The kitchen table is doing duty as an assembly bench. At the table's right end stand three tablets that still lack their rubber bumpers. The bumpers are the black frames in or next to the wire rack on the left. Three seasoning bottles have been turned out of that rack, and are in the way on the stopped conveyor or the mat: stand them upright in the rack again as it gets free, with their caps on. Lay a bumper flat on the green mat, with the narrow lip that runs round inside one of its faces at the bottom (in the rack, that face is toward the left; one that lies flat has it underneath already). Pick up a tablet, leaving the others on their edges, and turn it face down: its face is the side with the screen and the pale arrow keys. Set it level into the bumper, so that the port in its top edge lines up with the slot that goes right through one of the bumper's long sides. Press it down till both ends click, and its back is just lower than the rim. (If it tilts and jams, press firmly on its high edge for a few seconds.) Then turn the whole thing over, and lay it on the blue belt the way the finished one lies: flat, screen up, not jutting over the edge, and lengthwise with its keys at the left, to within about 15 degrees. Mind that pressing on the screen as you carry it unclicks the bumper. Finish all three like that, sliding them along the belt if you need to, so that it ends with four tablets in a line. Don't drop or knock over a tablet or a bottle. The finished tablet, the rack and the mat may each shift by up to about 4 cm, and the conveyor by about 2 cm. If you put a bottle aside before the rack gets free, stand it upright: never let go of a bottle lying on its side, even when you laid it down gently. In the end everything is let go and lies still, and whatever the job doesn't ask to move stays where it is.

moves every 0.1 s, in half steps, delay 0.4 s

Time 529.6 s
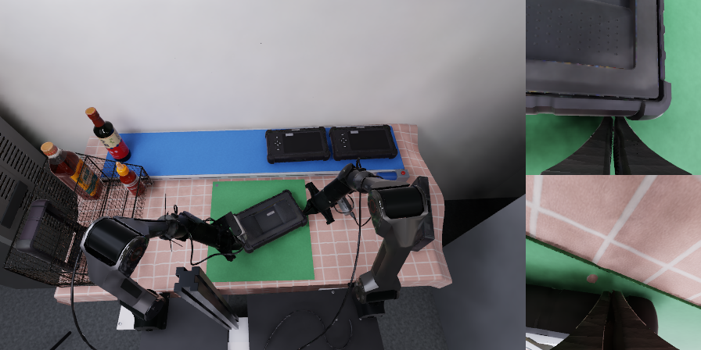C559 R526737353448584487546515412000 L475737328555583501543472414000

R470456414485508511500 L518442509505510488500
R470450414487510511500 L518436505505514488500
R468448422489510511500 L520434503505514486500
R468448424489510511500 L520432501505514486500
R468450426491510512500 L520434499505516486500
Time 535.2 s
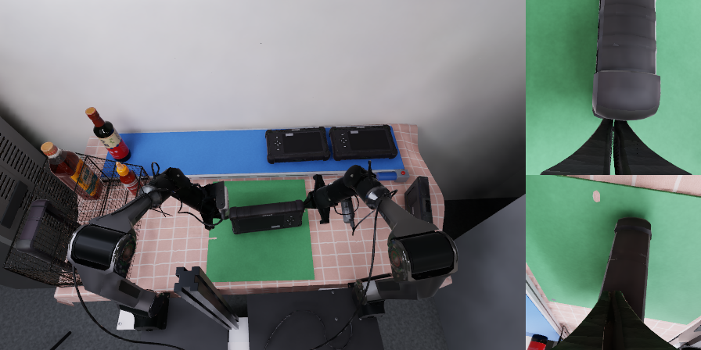C559 R523715351446584507509515402000 L466715346552585494511486402000

R459494512495492510500 L536486534509502488500
R462492502496492508500 L537484524509502488500
R460492498496492508500 L539484522507502488500
R460490498495492510500 L539484520507502488500
R460490500495492510500 L539484522507502488500
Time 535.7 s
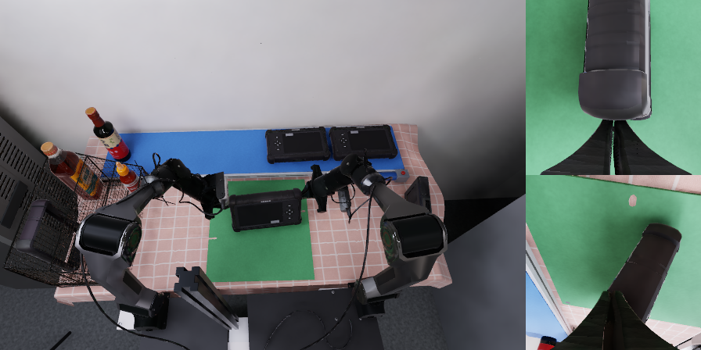C559 R522716359446584507509515402000 L465716354552586497512490401000

R460490500495492510500 L539484522507502488500
R458490498495492510500 L541482520507502488500
R458488498495492510500 L541482520507502488500
R458486494495492510500 L541480514507500488500
R459484488495492510500 L542478510505502488500
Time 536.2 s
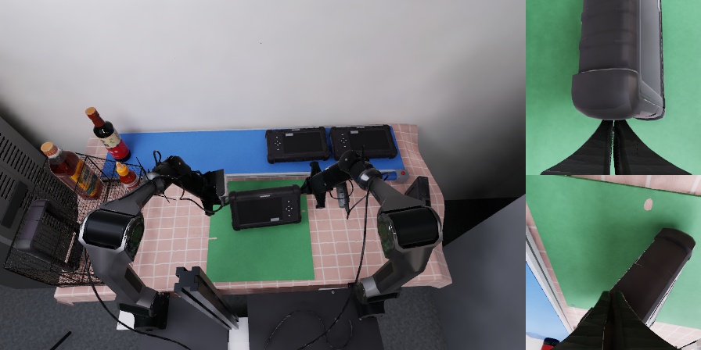C559 R522717363445584507509515402000 L465717357552586498511492401000

R461484486495492510500 L542476508505502488500
R461482484495492510500 L542476506505502488500
R461482484495492510500 L542476506505502488500
R461482484495492510500 L542476506505502488500
R461482484497492510500 L542476506505502488500
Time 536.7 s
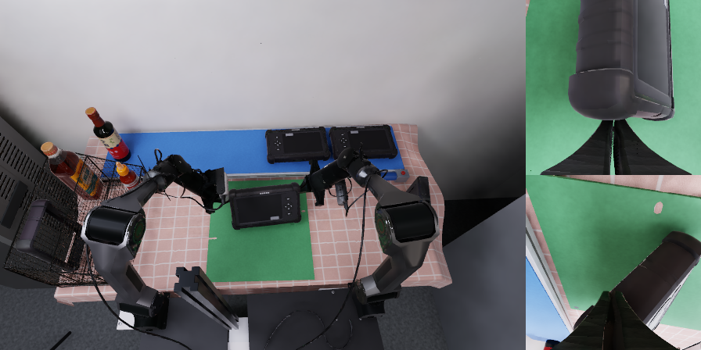C559 R522718365446584507509514401000 L465718359551586499511493401000

R461482484495492510500 L542476506505502488500
R458494498495492510500 L543488520505502488500
R453506514495492510500 L542498534505502488500
R451514523497492510500 L542508544505502488500
R451518525497490510500 L544512544505504488500
R449522517496490508500 L544514538505504488500
R449522511496488508500 L546514530503504488500
R450522507495488510500 L547514526503504486500
R450524505495488510500 L549514525503506486500
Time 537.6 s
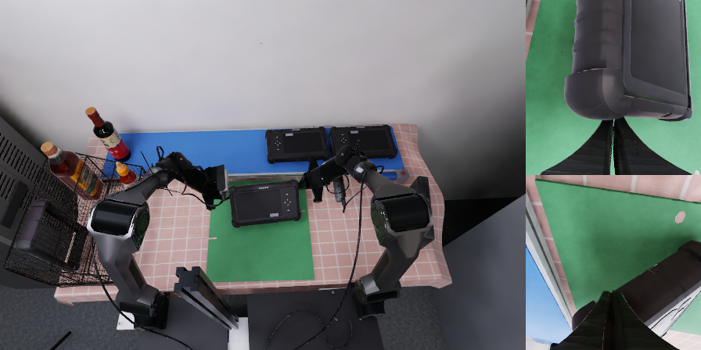C559 R521722370445583508508515401000 L464722364551586500512493401000

R450520497495488510500 L549510519503506488500
R450516491495488510500 L549508513503506488500
R451510485495488510500 L550502509503506488500
R451506483495488510500 L550498507505506488500
R451500481495488510500 L550490505505504486500
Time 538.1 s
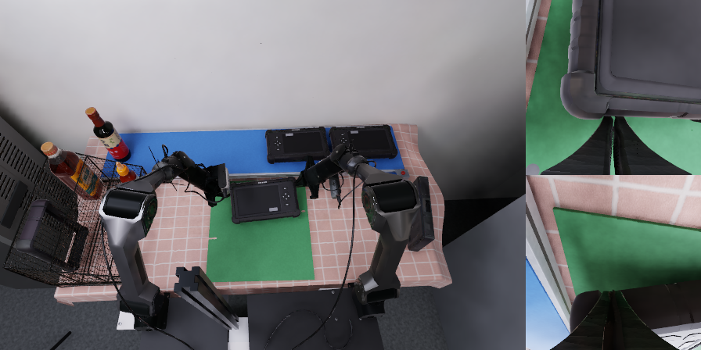C559 R520731377446584507509515401000 L463731371551586500512493401000

R451494481495488510500 L550484503505504486500
R463492486496490508500 L538484504505504490500
R476496491498492504500 L526490503504502494500
R488498497500494502500 L516494505504502498500
R498502502500496498500 L504498506504502500500
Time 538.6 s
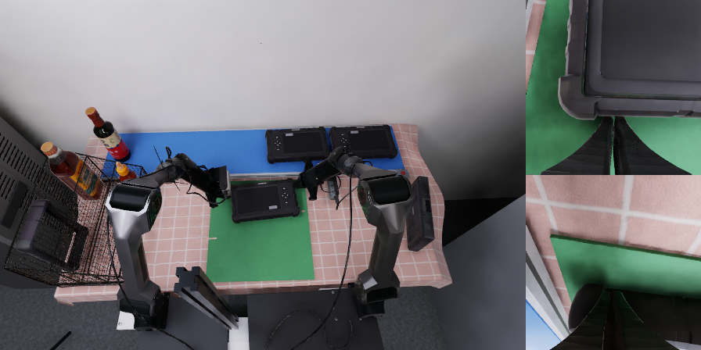C559 R520736379446584507510515402000 L463736372551586499511493401000

R510506509502498496500 L494504508504500502500
R521506513504502492500 L484508509504500506500
R529486512512490495500 L474492503496490502500
R540468510518478497500 L466474498490478499500
R530464502522466501500 L474470493480466495500
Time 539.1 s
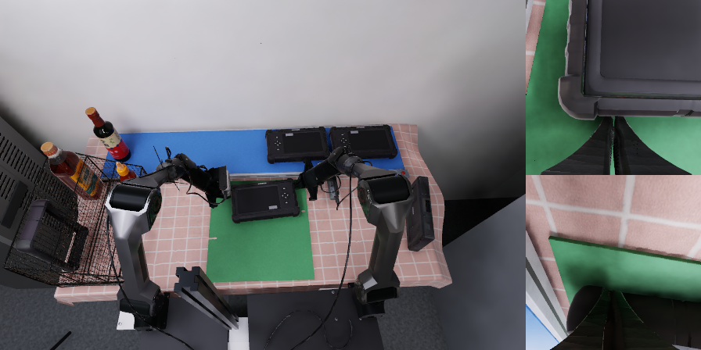C559 R520737378446584506511514402000 L463736372551586499510493401000

R514466493524458501500 L489470489476462493500
R501472488526454503537 L501478488474460491537
R495474486526454503537 L507480488472458491537
R493478484526456505525 L511480491473456489525
R491478486526456505506 L512480493473454489506
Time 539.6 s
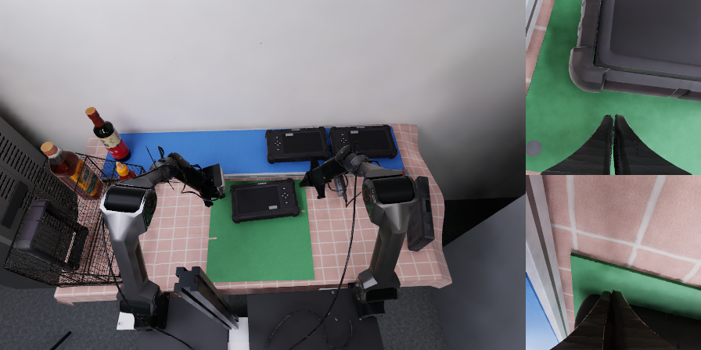C559 R526736380447584508521522405000 L458735372551586499521486403000

R489478485526456507500 L512482493473454489500
R487478485526456507500 L514484495473456489500
R483480483526456505500 L516484495474456491500
R481482483526456505500 L516486495474456491500
R481486483526456505500 L516488497474456491500
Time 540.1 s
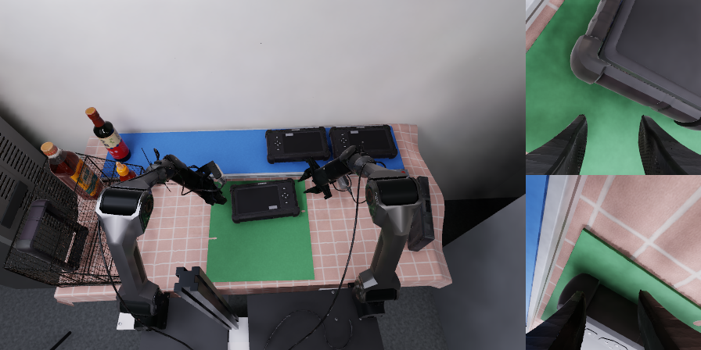C559 R526734377443582506547538421036 L459733369556583497546467417036

R479486481526456507500 L516492501474456491500
R481490481526456507500 L516494503474454491500
R481492479526454507500 L514494503474454491500
R485494479526454505500 L514494503474454493500
R489496479524456505500 L514494503474456493500
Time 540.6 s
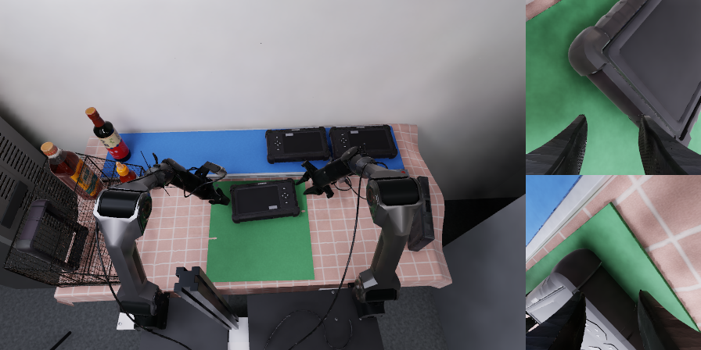C559 R525733375439579502565552445036 L460732366561579497564449443036

R489498477524456507500 L516496503474456493500
R489498477524456507500 L516496503476456493500
R489498477524456507500 L516496505476456493500
R489498479524456507500 L516496505474456493500
R491496484516470505500 L512494507484468495500
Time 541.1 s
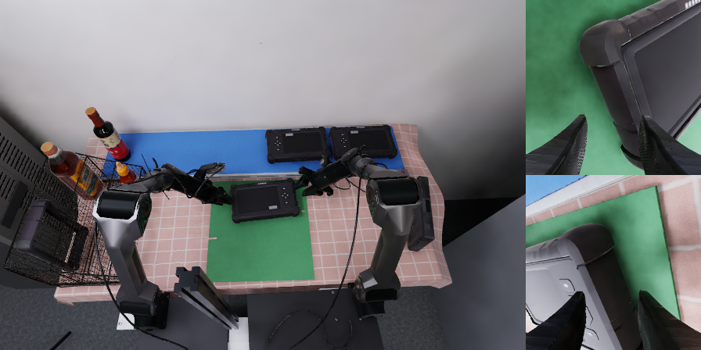C559 R523732372437577498576561477036 L462732364565576500574437476036

R493494488508482504500 L508494508494482498500
R494494492502492504500 L506492508502492498500
R494492494498496504500 L504492508
R494494494 L504494506
R494494494 L504494506
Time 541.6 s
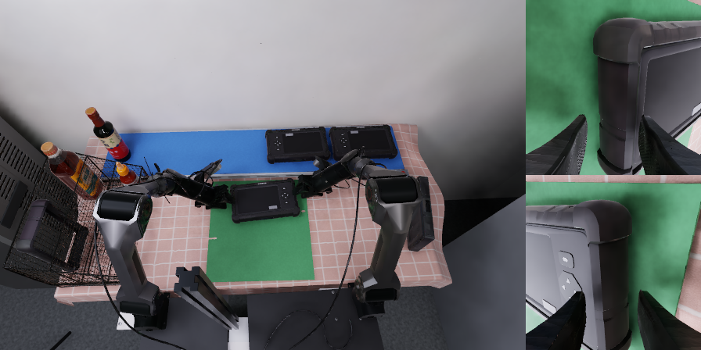C559 R522733370436576494576565506036 L464733363567574503574433507036

R496494496 L502494506
R498496498 L502496504
hold
hold
hold
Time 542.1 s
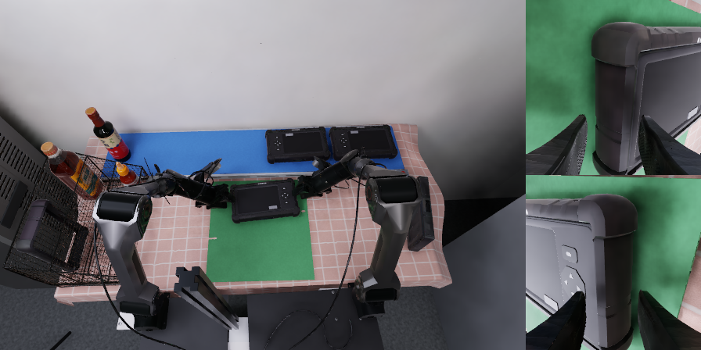C559 R522733369435575492575566508036 L465733364568573505573432509036

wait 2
R494502504502498500500 L506502502
R490506505 L510506503
R484510509 L514508505
R484512509 L516510507
R484514507 L514514507
R486514507504498498500 L510516507
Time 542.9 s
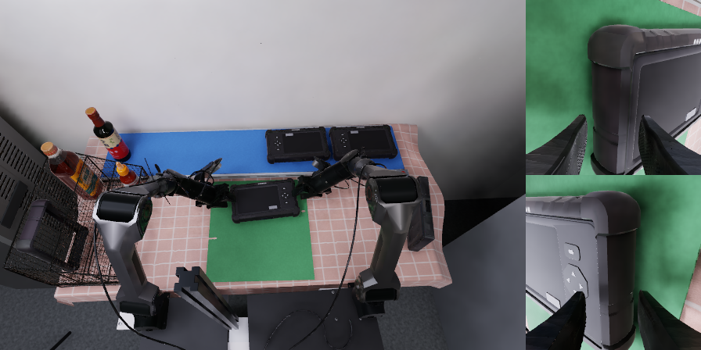C559 R522733369434575492575566507036 L465732364568573506573432508036

R488518499502494496500 L508520500
R489522489500492496500 L508522492496502502500
R489526483498492496500 L509526484494504504500
R489528477496490496500 L509530476490506503500
R486534469494490496500 L510534470488506503500
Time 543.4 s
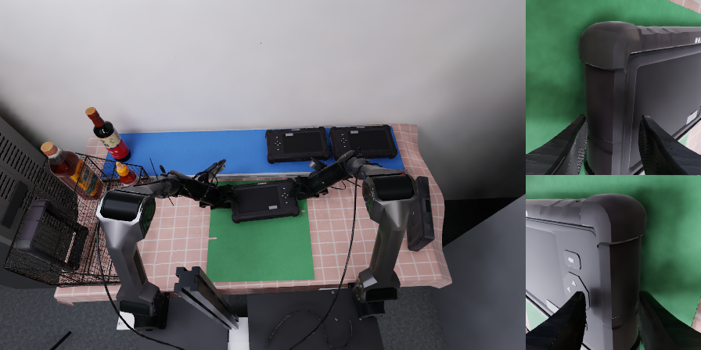C559 R519735369434574490574567506036 L468734364568573506573432508036

R482540461492488494500 L512540465488508503500
R480546453488486493495 L514546457486510505495
R477552445486484493495 L517552451484512505495
R475548445486484491493 L518546453484510507494
R475542447489486489490 L520542453484510509504
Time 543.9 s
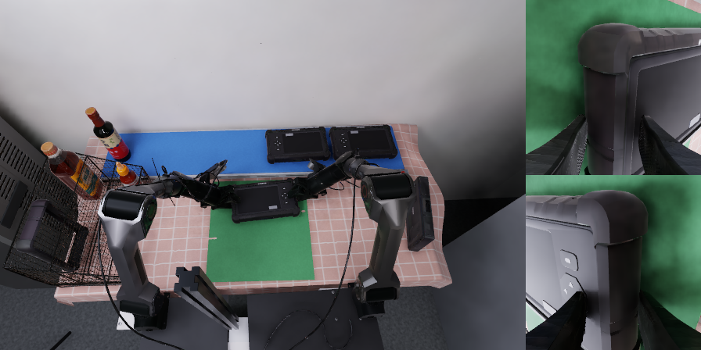C559 R518736368434574489574567507036 L469735364567574507573433507036

R473538449489486487490 L520538455481510511490
R471536450489486485490 L522534455481510511490
R469534450487486485493 L524532457483510511492
R467534448487486487494 L528532457483510511495
R466528452487488487494 L530526462486510509495
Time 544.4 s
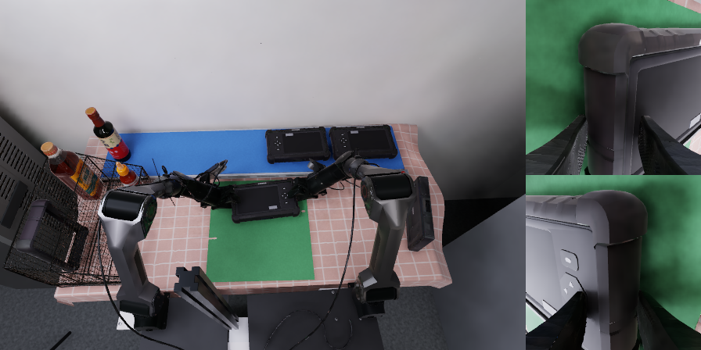C559 R519736368435575490575566508034 L469735364566575507574433508034

R466522456489488489494 L530520466486510509495
R466516462491490489504 L530514469488508507505
R466510466492490492500 L529508475488508507500
R465504472494492492500 L529502479490506505500
R465500476496492494500 L529496483492506506500
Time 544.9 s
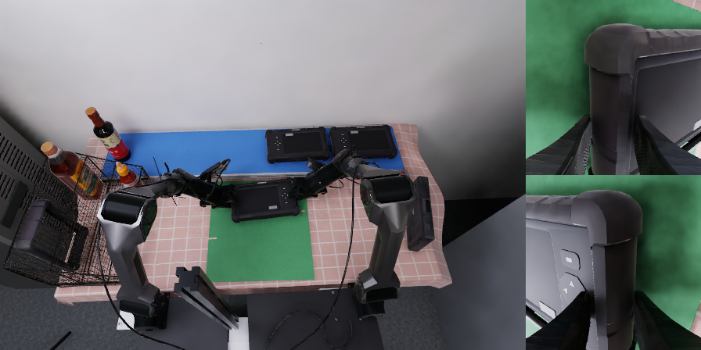C559 R519735368440579490579561508030 L468734364561579506578439509029

R465500476494492496500 L529498481492506502500
R465502474494492500500 L531500482492506500500
R465502474494492502500 L531500482492506498500
R465502474496492502500 L531500482494506496500
R465502474496492502500 L531500482494506496500
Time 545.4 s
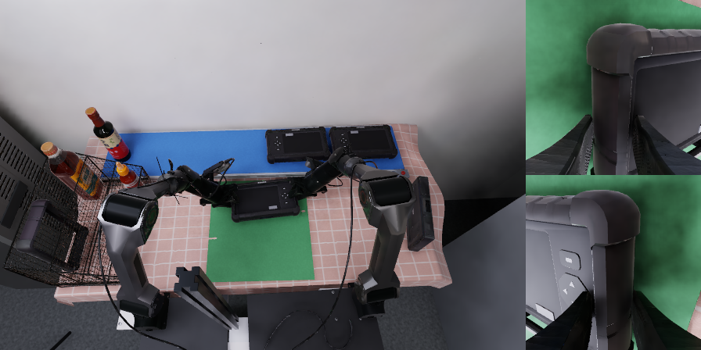C559 R519735368445583490583556508027 L468734364556583505582444510027

R465502474496492502500 L531500482494506496500
R465502474494492502500 L531500482492504496500
R465502474494492502500 L531500482492506496500
R463494478496494504500 L533492486494504494500
R461486482498494506500 L535484490496504492500
R459480486500494508500 L536478494498504492500
R456474490500496508500 L538470496499504490500
R457468488500496508500 L538466496499504490500
R457464488500496508500 L538462496499504490500
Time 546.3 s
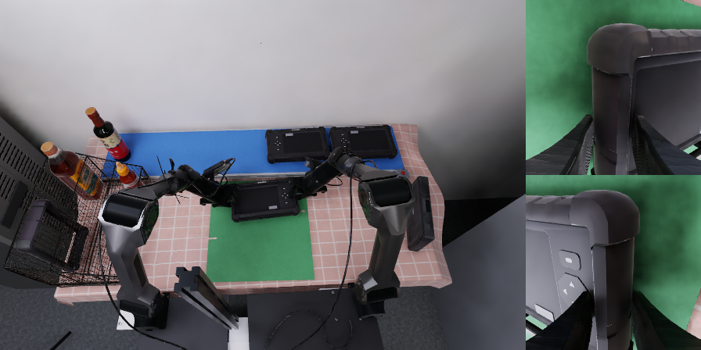C559 R519735368446584490583554508027 L468734364555584505583445510027

R457460488500494508500 L538460496499504490500
R457460488499492510500 L538458496499504490500
R457458486499492510500 L538456496499504490500
R457458486499492510500 L538456494499504488500
R457462486499492510500 L538460494499504488500
R457466484500492508500 L538466494499504488500
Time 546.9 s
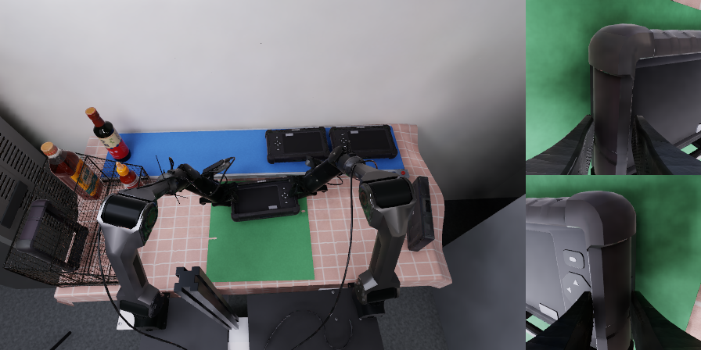C559 R519733369446584491584554507025 L468732364554584505583445510026

R459470484500492508500 L540468494499504490500
R457472484499492510500 L540470494499504490500
R457474484499492510500 L540472494497504490500
R457476484500492508500 L538472494497504490500
R457476484500492508500 L538472494499504490500
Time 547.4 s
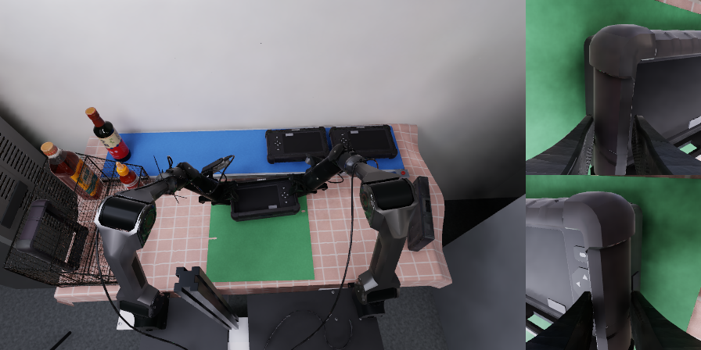C559 R519731369446584491584554507025 L468730365554584506583445510026

R457476484499492510500 L540472494499504488500
R459476484499492510500 L540472494499504488500
R459466484499492510500 L538464494499504490500
R457456484499492510500 L538452496499504490500
R457448484499494510500 L540444496499504488500
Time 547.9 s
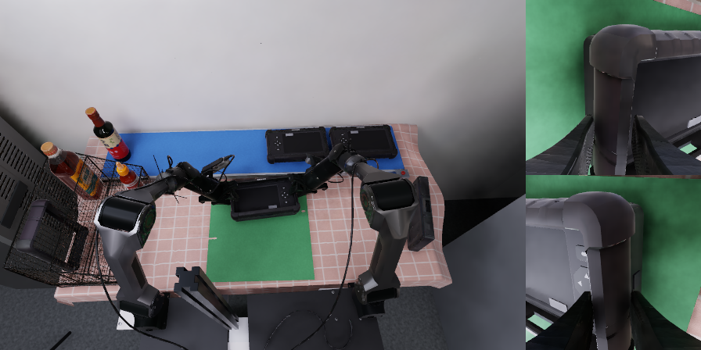C559 R519730369446584492584554507025 L468730365554584506583445510026

R457442484499492510500 L540442494499504488500
R459448472497492510500 L541444482497504488500
R462452456496492508500 L542448468497504488500
R468462430496494508500 L543458442497504490500
R475474405494494508500 L544468416495504490500
R472484414494492508500 L542478426494504492500
R474486417496494508500 L540480430496502492500
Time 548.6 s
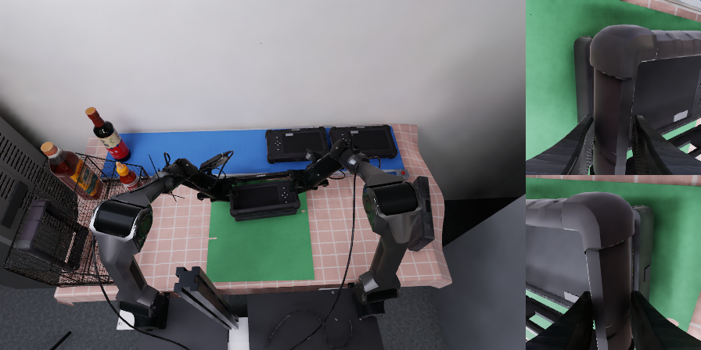C559 R519724369446584493583555508025 L468724365554584507583445509026

R476486415500494508500 L538480428498500492500
R476488413500494508500 L536480426499500490500
R479490409500494508500 L536484424499498490500
R483492407500496508500 L536484422499498490500
R482492415500496508500 L536484430498498492500
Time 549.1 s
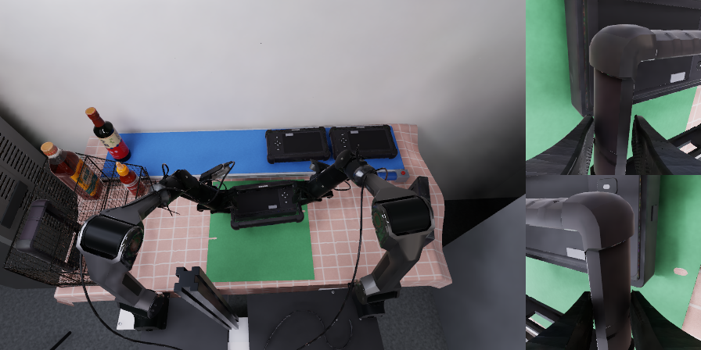C559 R521722356446584491584554507025 L469721352554584506583445509026

R484498413500496508500 L534488430498498492500
R485502411500496508500 L534492428500498492500
R484502425500496508500 L531490442500496492500
R483514433498496508500 L533502448499498490500
R485524437498496508500 L533514452499498490500
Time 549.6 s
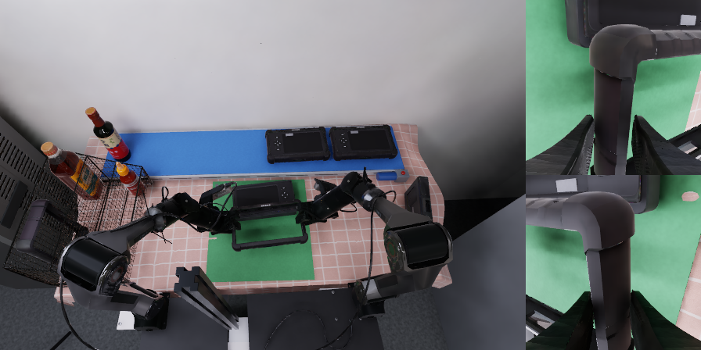C559 R523722339446584491584554507025 L471722335554584506583446508026

R485534445498496508500 L534522460499500488500
R482536457500494508500 L538522470499502488500
R481528475499494510500 L539514488499504488500
R479522483497494510500 L538506496499504486500
R477512485497494510500 L540496498499504486500
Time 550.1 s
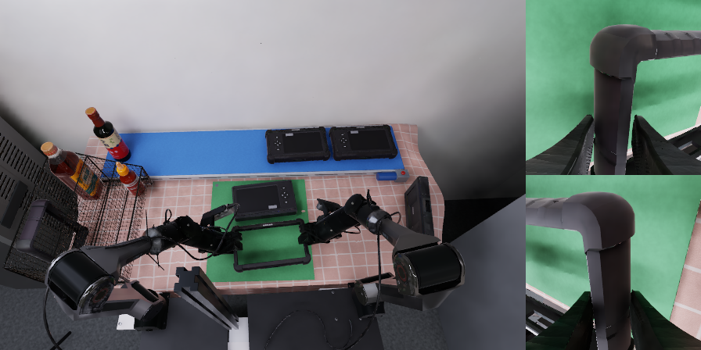C559 R524727325447584490584554507025 L473727321554584505584446509026

R477506485495496510500 L540490498499506484500
R485502487498496506514 L532488498497504488514
R491502489498496504512 L524490497496504492511
R498504494500496500505 L514494497496504496505
R508510496502496496500 L502504498498502500500
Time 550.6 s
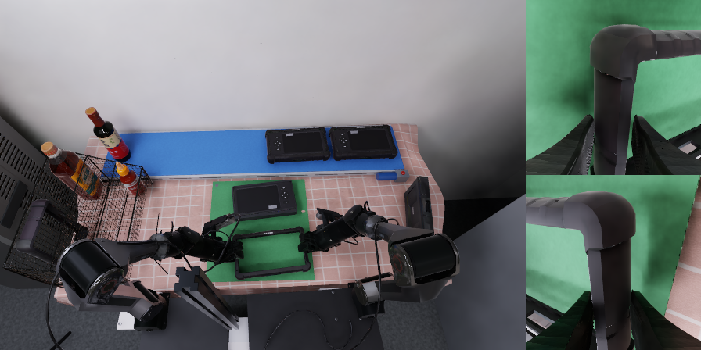C559 R524734323446584492584554509025 L473734319554584506583446509026

R514512501502498492500 L494508500500502504500
R518516503505498490500 L488514499500500506500
R529482512501504490500 L478484501
R539446522496510492500 L468456500500502504500
R528448538490524493500 L471454519506516506500
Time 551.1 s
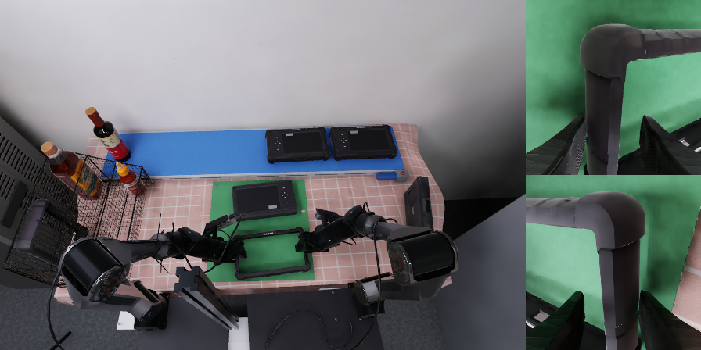C559 R523735323445583492583555509037 L474734319556583506582444509037

R514470547484530495500 L480466537514530507500
R503490554480538497463 L489480554520540507500
R501496560478540497463 L491490560522544507500
R501500560478540497478 L491500560522548507463
R501502560478540497500 L491502560522548507463
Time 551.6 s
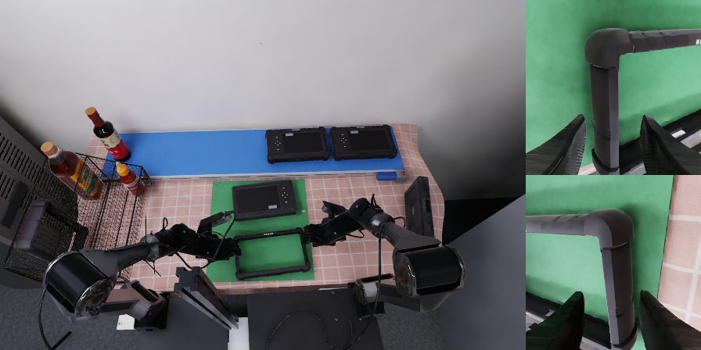C559 R527729327447585494585553500037 L470728320554584506584446503037

R501504560478540497500 L491502562522548505478
R501504560478540497500 L489502562522548505500
R501504562480542497500 L487504561522548505500
R501504562480542497500 L487506561522548505500
R503504564480542497500 L485506561522548503500
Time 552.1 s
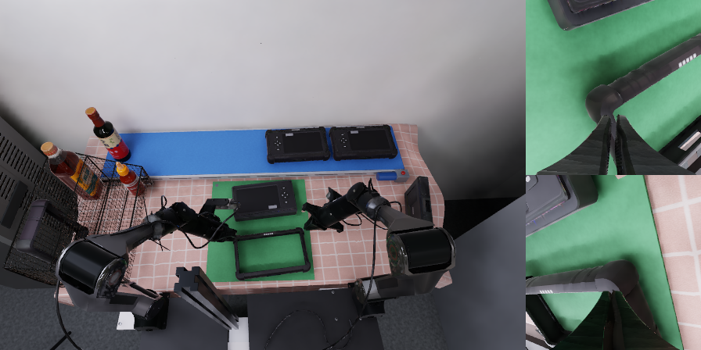C559 R526727339446584496580550467000 L469726333552585504582451470001

R503506566480542497500 L485506561522548503500
R503506566480542497500 L483506561522548503500
R503506564480542497500 L483506559522546503500
R503506564482542499500 L483506559522546503500
R503506564482542499500 L483506559520546503500
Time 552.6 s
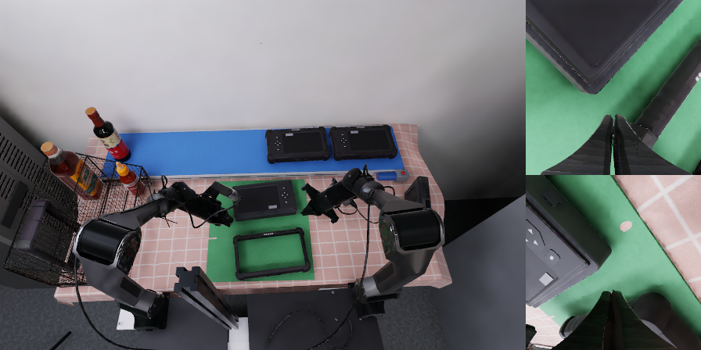C559 R525727352446584499566542438000 L467726346551586502568461438000

R503508564480542499500 L481508559520546501500
R503508566480542499500 L481508557520546501500
R505508564480542499500 L479508557522546501500
R503508560480542499500 L481508555522546501500
R504508540486528497500 L486508535514532501500
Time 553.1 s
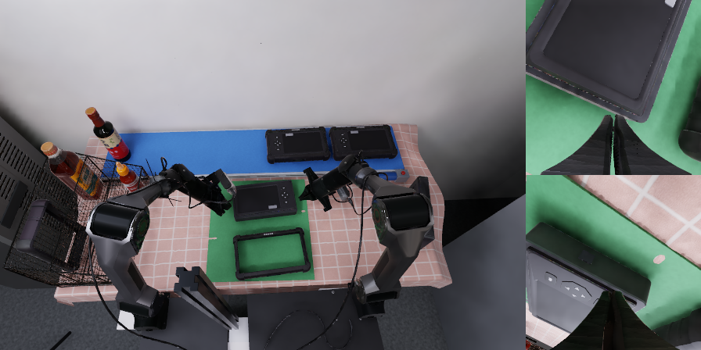C559 R524727365446584503543531415000 L465727359551586500544474414000

R503520524492516498500 L491522520506520502500
R501530512496508498500 L493532510502512502500
R499534512498506496500 L496536508500508502500
R499532514502506498500 L495532510500508502500
R499526514502504498500 L497528514
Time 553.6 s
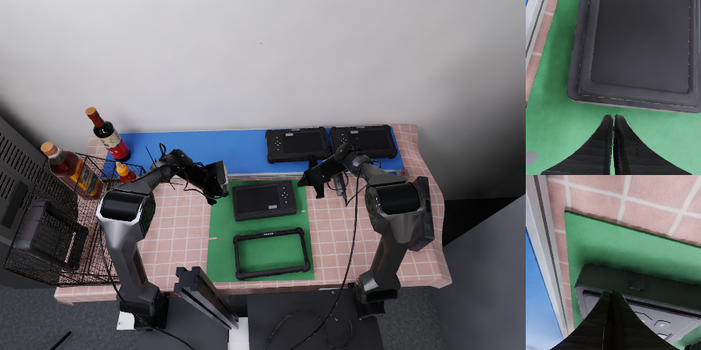C559 R523729376447584507518519404000 L462728370551586499518489402000

R497524512502504498500 L497524514502502500500
R498524508 L497522512502502500500
R498522508 L499522512
R498522508502502498500 L499522512502502500500
R498518506 L497516510
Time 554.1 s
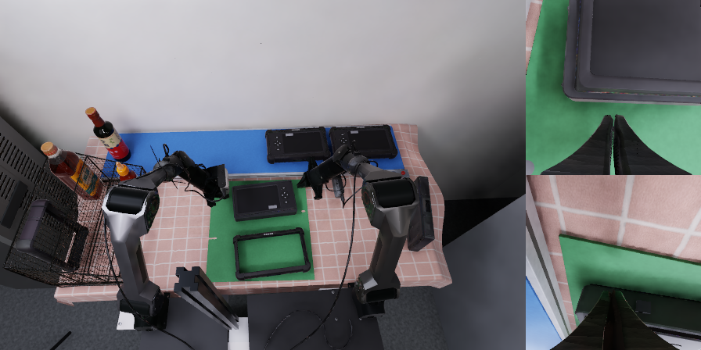C559 R523734378447585507514517402000 L462734371550587496512489401000

R498512504 L497510510
R498508502 L500506508
R498506502 L500506506
R500506502 L500506506
R500506502 L498504506
